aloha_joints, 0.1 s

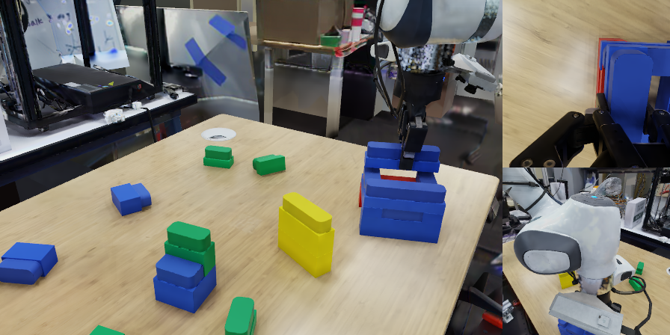R joints -18 -7 -16 -153 -1 147 -68, 343 -232 103, 0 0 -100, -55 83 0, 32. Camera 44 475 432, 63 -64 -44, -72 -70 0
[-0.322, -0.121, -0.280, -2.675, -0.014, 2.572, -1.180, 0.36]

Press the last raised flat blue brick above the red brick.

[-0.315, -0.075, -0.281, -2.675, 0.012, 2.618, -1.194, 0.00]
